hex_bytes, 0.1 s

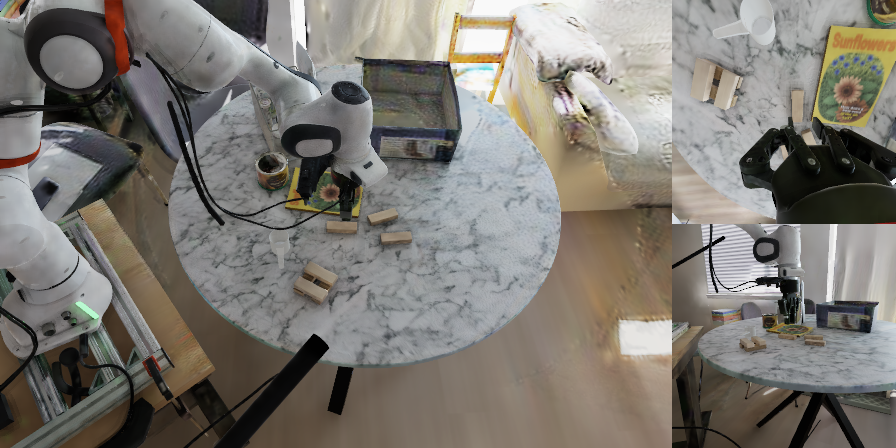R 28 866 689, -1 100 1, 8 0 100, 40. Camera 942, 0 80 60, 100 0 0

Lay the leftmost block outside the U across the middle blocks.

81F7FE8607FF7FE7D18BD
